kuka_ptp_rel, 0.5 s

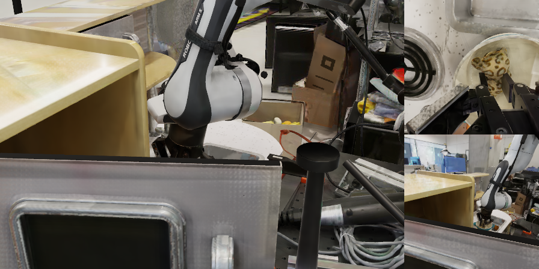R joints -20 54 5 -114 6 181 -122, 585 -150 59, 21 1 -98, -97 -16 -21, 24. Camera 90 635 626, 43 -79 -44, -88 -48 0

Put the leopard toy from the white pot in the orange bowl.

PTP_REL {A1 0.08, A2 -0.07, A3 -0.06, A4 -0.17, A5 0.04, A6 0.16, A7 0.09}
GRIP(0.1)
